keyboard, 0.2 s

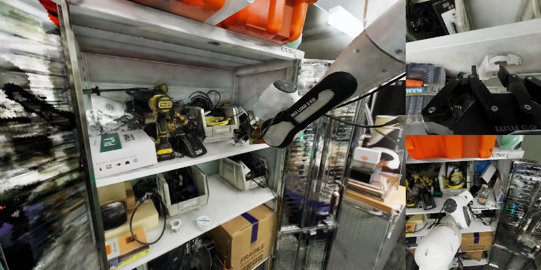R 183 191 746, -20 68 70, -96 0 -28, 42. Camera 529, 0 22 98, 100 -1 0

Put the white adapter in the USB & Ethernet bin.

> a1 x1
